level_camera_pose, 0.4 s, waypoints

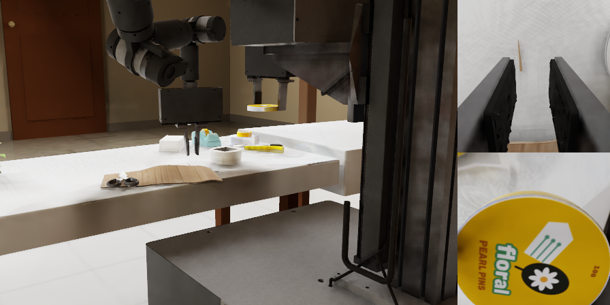R 111 115 1285, -1 100 0, 64 1 -77, 85. L -96 224 1199, 1 100 3, 96 -2 26, 17. Camera 265, 0 19 98, 100 0 0
R528529571499600500564501423085 L476556550501600503596498526017

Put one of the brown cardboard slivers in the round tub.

R527529571500600500564501423074 L474563550500600500595500531015
